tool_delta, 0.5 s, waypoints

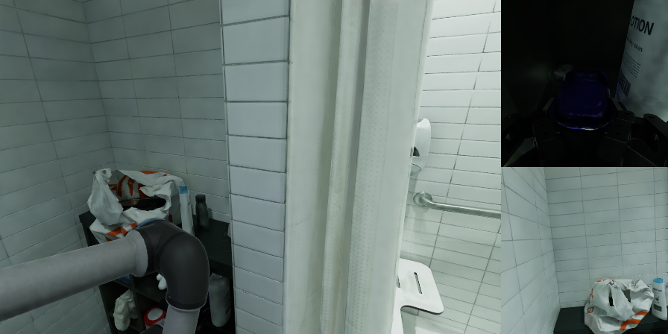R -211 763 679, 40 38 84, 90 0 -43, 61. Camera 798, -1 31 95, 100 2 0

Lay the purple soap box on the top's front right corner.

R519508376488477507460
